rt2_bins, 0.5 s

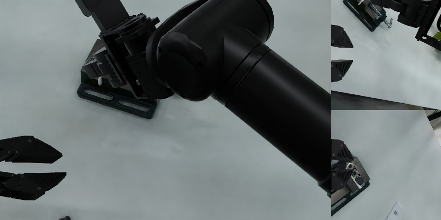R 602 115 110, 44 43 -79, 70 -71 0, 18. L 392 146 149, 33 -64 -69, -92 -37 -10, 24. Camera 165 -36 772, 47 5 -88, 10 -99 0

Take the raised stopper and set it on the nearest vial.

0 137 133 122 128 128 128 255 127 131 127 131 130 125 199
